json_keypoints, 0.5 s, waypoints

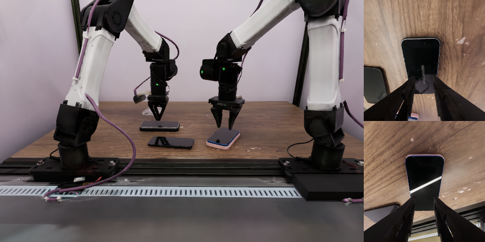R 216 -98 55, 0 2 -100, -49 -87 -1, 33. L 336 136 49, 1 2 -100, 100 -5 1, 33. Camera -477 36 303, 95 1 -32, 1 -100 0
{"right": {"points": [215.7, -100.4, 174.7, 229.0, -75.1, 55.2, 202.9, -121.8, 54.4]}, "left": {"points": [334.3, 133.9, 168.6, 362.1, 134.7, 48.9, 309.4, 137.5, 48.3]}}

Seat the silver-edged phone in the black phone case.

{"right": {"points": [216.0, -100.3, 174.7, 228.7, -75.5, 55.1, 203.2, -121.4, 54.4]}, "left": {"points": [331.1, 132.5, 173.3, 358.6, 131.9, 53.6, 306.5, 135.5, 53.0]}}
